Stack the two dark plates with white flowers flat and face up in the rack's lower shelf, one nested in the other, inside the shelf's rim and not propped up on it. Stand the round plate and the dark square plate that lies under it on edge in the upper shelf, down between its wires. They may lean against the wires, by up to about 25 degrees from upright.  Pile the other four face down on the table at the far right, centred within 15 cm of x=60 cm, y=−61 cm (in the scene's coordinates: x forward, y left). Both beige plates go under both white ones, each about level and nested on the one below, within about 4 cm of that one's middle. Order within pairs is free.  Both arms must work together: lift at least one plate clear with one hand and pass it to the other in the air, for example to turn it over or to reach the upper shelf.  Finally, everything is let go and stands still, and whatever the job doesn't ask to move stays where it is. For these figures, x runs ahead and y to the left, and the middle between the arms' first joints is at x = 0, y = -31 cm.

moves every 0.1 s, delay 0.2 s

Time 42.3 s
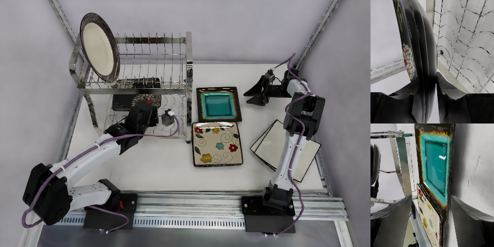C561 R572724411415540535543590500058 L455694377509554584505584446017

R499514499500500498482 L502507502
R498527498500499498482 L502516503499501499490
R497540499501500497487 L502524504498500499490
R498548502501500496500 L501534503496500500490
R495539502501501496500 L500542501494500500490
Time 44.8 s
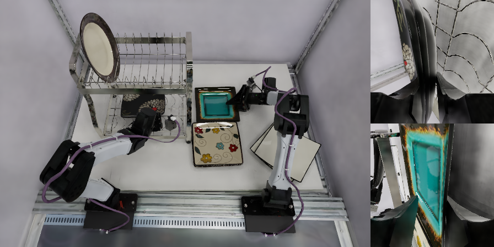C561 R552737410416542535545589500039 L457716382512557581508581442017

R500502499 L496513491494500502490
R500502499 L496513492494500502490
R500502499 L496512492494500502490
R500502499 L497511492494500502490
R500502499 L498510493495500502490
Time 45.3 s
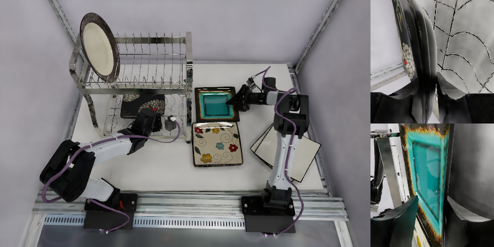C561 R552737410416542535545589500039 L456717382512558580507580441017

R500502499 L498509494496500501490
R500502499 L499508494496500501490
R500502499 L499508495496500501490
R500502499 L499508495496500501490
R500502499 L499508495496500501490
R500502499 L499508495496500501490
R500502499 L499507496497500501490
R500502499 L499506496
L499506496
R500502499 L499506496
L499505497
L500505497
L500505497
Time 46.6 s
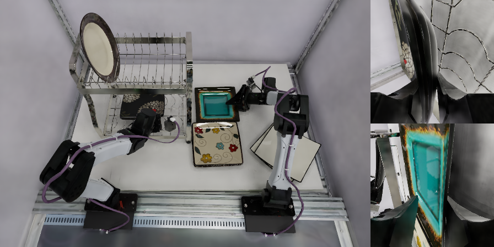C561 R552737410416542535545589500039 L456717381511559580507579440018

L500505497
L500505497
L500504498
L500504498
L500504498
L500503499
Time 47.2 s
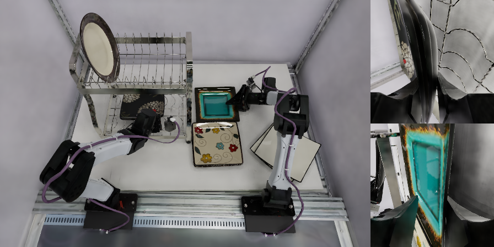C561 R552737410416542535545589500039 L456718381510560579507579439018

L500502499
L500502499
L500502499
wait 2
R500502499500500499460 L501502496498501499519
R500502499500500499460 L501503493496501499519
R499498499500499502475 L499501483495499500517
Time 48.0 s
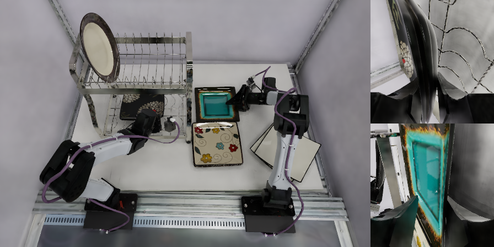C561 R553739410418545535548588500017 L455721378509565575506575434027

R498491500500499504492 L504478489505498499500
R499491500500499504492 L506470485508498498500
R499491500500499504492 L508470482508500498500
R499490508498499504492 L510467485511500496500
R498488516496499505492 L512465488512501494500
